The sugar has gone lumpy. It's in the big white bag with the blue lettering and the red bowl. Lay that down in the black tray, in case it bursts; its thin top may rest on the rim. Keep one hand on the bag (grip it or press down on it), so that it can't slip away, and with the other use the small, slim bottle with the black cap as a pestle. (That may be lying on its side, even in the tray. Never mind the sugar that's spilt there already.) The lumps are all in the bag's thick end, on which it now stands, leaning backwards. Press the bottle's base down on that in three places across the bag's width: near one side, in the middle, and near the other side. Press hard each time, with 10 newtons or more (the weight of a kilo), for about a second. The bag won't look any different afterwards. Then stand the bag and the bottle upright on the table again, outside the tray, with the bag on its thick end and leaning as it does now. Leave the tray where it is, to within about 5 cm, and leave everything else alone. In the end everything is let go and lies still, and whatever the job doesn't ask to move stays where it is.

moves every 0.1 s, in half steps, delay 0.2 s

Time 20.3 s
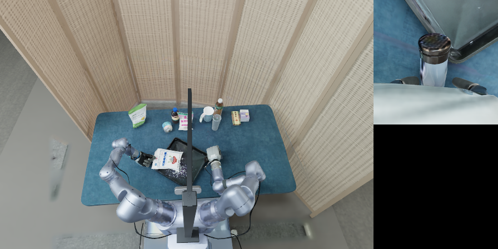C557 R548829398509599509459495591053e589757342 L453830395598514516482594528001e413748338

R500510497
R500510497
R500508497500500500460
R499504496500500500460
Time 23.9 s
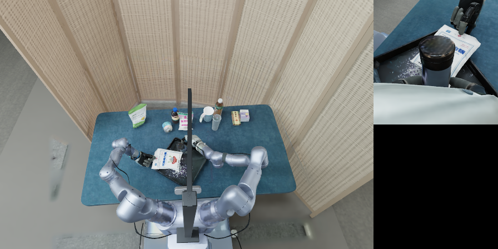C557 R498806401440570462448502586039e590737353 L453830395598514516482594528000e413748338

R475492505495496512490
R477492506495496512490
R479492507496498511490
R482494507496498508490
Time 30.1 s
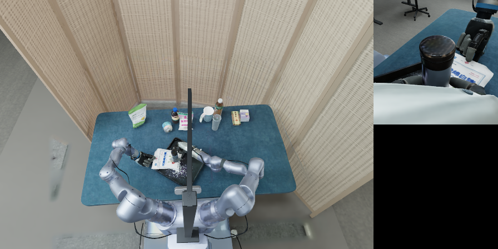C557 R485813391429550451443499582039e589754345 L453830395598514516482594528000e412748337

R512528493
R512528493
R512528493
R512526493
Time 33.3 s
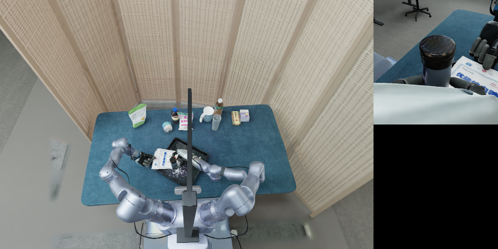C557 R484813379429550451443500582039e590757342 L453830395598514516482594528000e412748337

R508520494
R511524494
R512528493
R512526493
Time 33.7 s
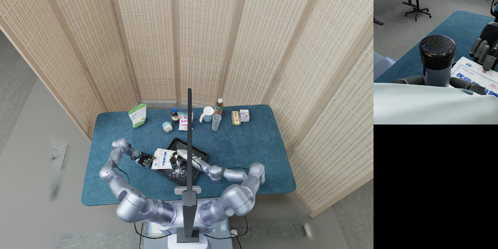C557 R484814379429550451443499582039e590758340 L453830395598514516482594528000e412748337

R511524494
R511524494
R511524494
R511524494
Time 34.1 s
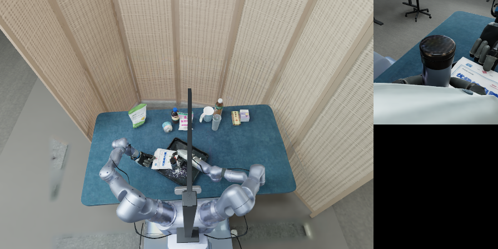C557 R484814378428549451442498582039e591759339 L453830395598514516482594528000e412748337

R511524494
R511522494
R511522494
R511524494
R511524494
R511522494
R511522494
R511524494
R511524494
R511522494
R511522494
R513526494
R515530493
R515530493
R513528494496500495490
R513528494496500495490
R513528494496500493490
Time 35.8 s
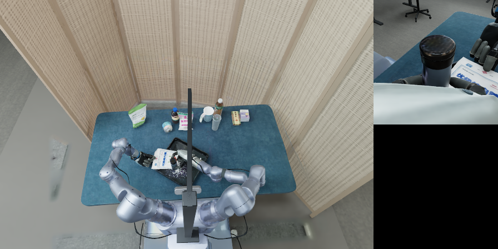C557 R484815378428549451442497581039e591760338 L453830395598514516482594528000e412748337

R513528494496502493490
R513528494496502493490
R515528493498502494490
R515528493498500494490
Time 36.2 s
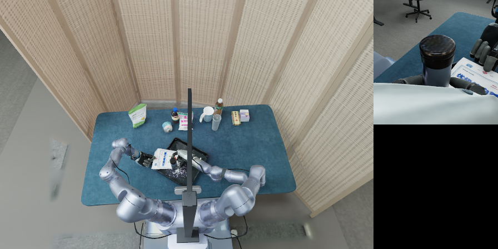C557 R484815378428549450442497581039e591760338 L453830395598514516482594528000e412748337

R515528496496500493490
R515528496495500494490
R513528494495502494490
R513528494496502493490
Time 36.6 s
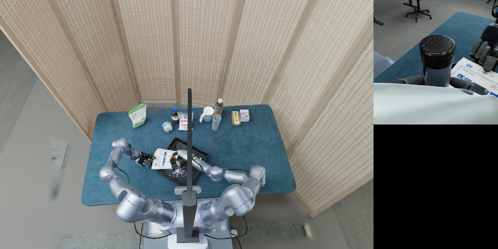C557 R484815378428549450442497581039e591760338 L453830395598514516482594528000e412748337

R515528496496502493490
R515528496496502493490
R513528494498502494490
R506508495498500494490
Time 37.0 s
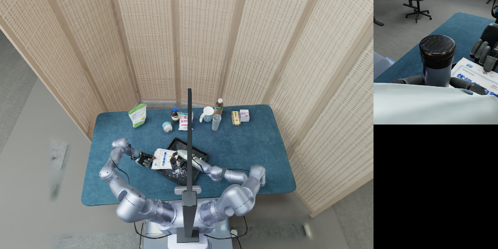C557 R484815378428548450442497581039e591759338 L453830395598514516482594528000e412748337

R499486496496500493490
R506472498498500494490
R511462501
R522462505
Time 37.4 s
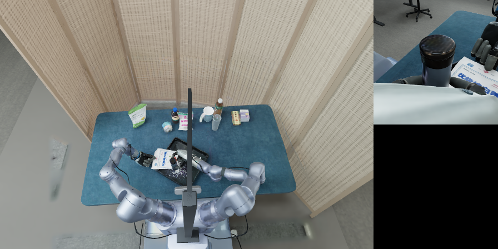C557 R484813378429550450442500582039e591756341 L453830395598514516482594528000e412748337

R530464509
R519480505
R506494498
R498500494
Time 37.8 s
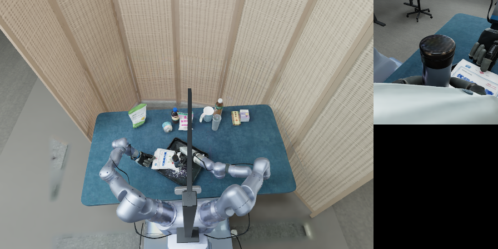C557 R489806380429551450442500582039e595749344 L453830395598514516482594528000e412748337

R499500496
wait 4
R521500501499502498490
R541498503
R559504506496506498490 L498478501500500503500
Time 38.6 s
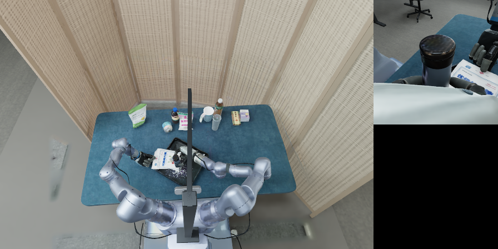C557 R489805379429550450442500582039e596748343 L453830395598514516482594528000e412748337

R567508502496506498490 L497454503499500506500
R567510502497506497490 L492432506502500509500
R562508500499506498490 L488426510502500512500
R551504499 L486436511500500513500
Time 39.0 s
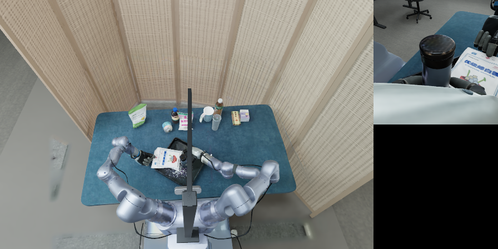C557 R500806379428549451445503583039e602744338 L453826395597516516480594527000e410746337

R550506501500504500490 L481440521500500518500
R554508502500506500490 L476438530501500523500
R557510503499506498490 L471438534502500524500
R561510502499506498490 L465446536500500528500
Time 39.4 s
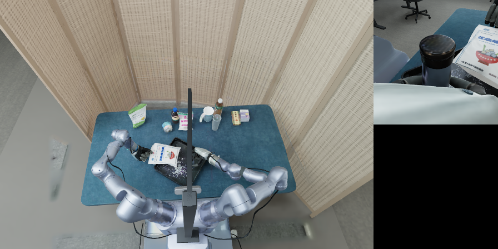C557 R512808379427549453448504585039e609743328 L449812398594528518468591526000e407736339

R568512501500506500490 L459452541500502531500
R552512501 L470466535502502524500
R552514501500506500490 L468472534503502526500
R557514500500506503490 L460472536501500533500
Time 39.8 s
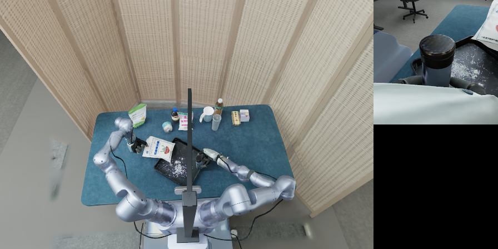C557 R524810379425549456452505587039e614743317 L442802405587546517451583526000e412726347

R551514502501506502490 L467474532502500524500
R547516503501506502490 L469478531505502525500
R552522504500506503490 L457482533504504533500
R562532506500508503490 L452484537508506538500
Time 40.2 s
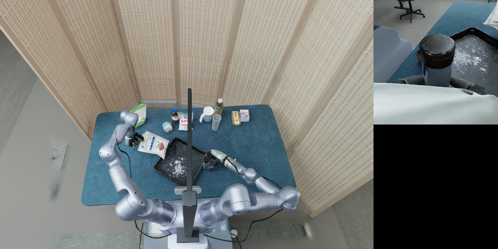C557 R534813379423548458455505589039e614746306 L435798411577562517436572527000e418721352

R551530505501506504490 L460490533508506538500
R538530505501504504490 L466506525509506534500
R529528507501504504490 L475512520509506526500
R515518506 L485510510506506516500
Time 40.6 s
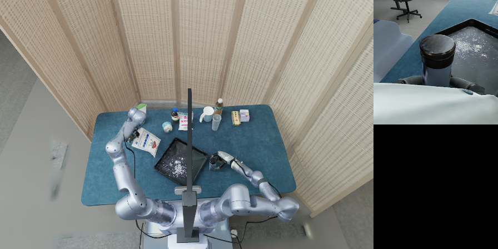C557 R546819380421547462458504591039e611753298 L426796417560578518421553532000e424719356

R508516504 L488514507505504512500
R507516505 L491518508505502512500
R507516505 L489520506505502512500
R503508503501502502490 L495512504504502507500
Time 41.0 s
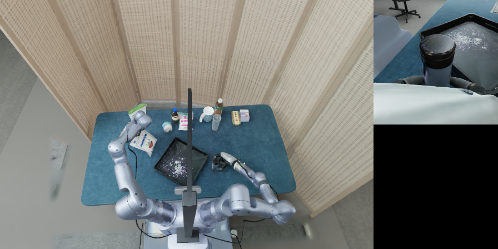C557 R549824380420546463460503591039e608757297 L423799419550584520417542536000e426720357

R500506503 L497508505502502506500
R500508503 L495510504502502506500
R500508503 L495512504504502505500
R500508503 L498512504504502505500
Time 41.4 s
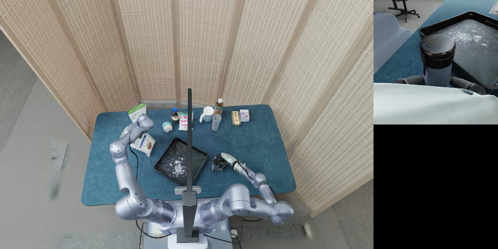C557 R550826381419546463460503592039e607759297 L422802419546587520415536538000e427723357

R500508503 L496512501
R501506502 L497506503
R500506500
R500506500
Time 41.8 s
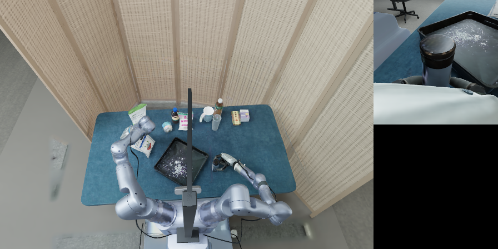C557 R550827381419545464460502592039e606761297 L422804420544587521414534539000e427724357

R503506500
R503506500
R502506499
R502504499
R503504500
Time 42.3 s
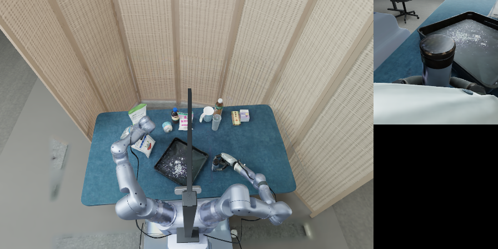C557 R550827381418545464460502592039e605761297 L422804420544587521414534539000e427724357

R503504500
R502504499
R502504499
R502504499
hold
R500506500 L506498498501500504500
R500506500 L510498497502500509500
R502506499499500498533 L512500498501502507540
R503506497499500498533 L509500498500502503540
R503506497499500498525 L509502498499500498540
R498496501501500502506 L508500501499500498524
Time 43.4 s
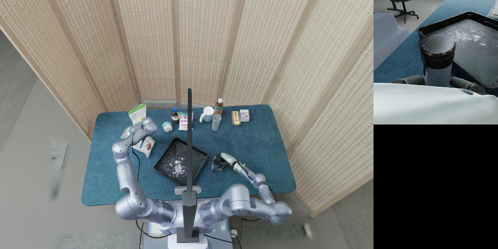C557 R550828381419546464460502592047e605761297 L422804420540589523413529539021e428725357

R498496501 L508500501499502498514
R498496501 L510500500500502497506
L507500499
hold
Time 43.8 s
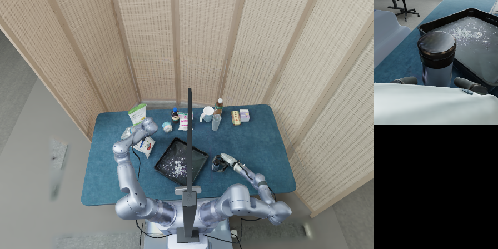C557 R550828381419547464460503592058e605761297 L422804420540589522413529539050e429725357

hold
R507494505 L498490501
R515490509 L494482502
R533480515 L483462504
R542472520 L477450506
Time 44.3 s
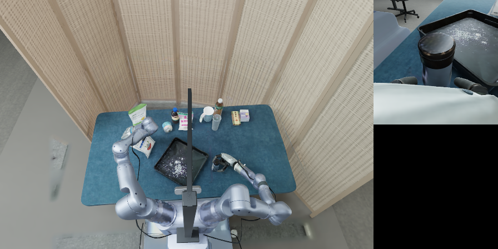C557 R550828381419546464460502592058e605761297 L423804420541589522413530539051e428724357

R556462527 L468434508
R563458529 L465426508
R556462527 L468430508
R543468521 L475440507
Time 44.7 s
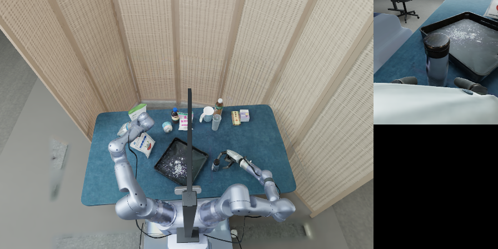C557 R560822385419546464461503592058e609756300 L418793421541589521414530540051e426719357

R522482511 L487468503
R508492506 L494488502
hold
hold
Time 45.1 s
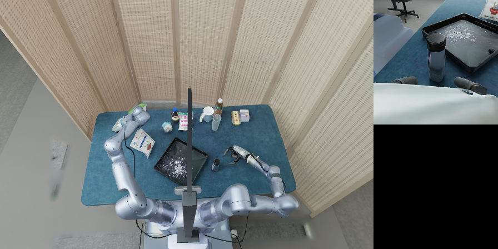C557 R568816389419546464461502592058e611753303 L414784422541589522413530540051e424713356

hold
hold
hold
hold
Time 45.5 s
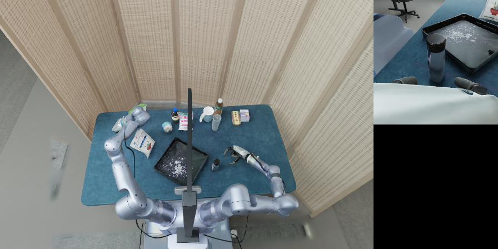C557 R568816389419546464461502592058e611752303 L414784422541589522413530540051e424713356

hold
hold
hold
hold
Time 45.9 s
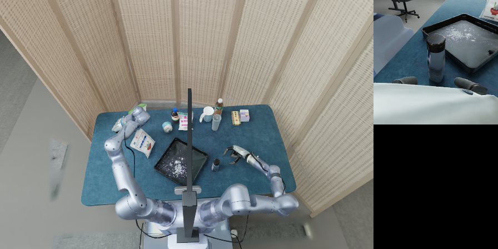C557 R568816389419546464461502592058e611752303 L414784422541589522413530540051e424713356

hold
hold
hold
hold
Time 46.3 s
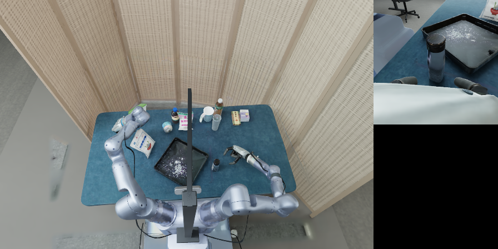C557 R568816389419546464460502592058e611752303 L414784422541589522413530540051e424713356

done
